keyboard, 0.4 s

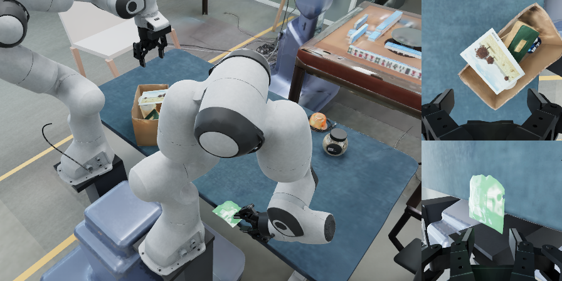R 103 955 601, -61 64 46, 46 76 -46, 42. L -228 682 1160, 0 100 0, -68 0 -74, 85. Camera 998, 0 69 72, 100 0 0

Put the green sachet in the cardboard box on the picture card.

R> d4 f7 s10 i7 e2 j3
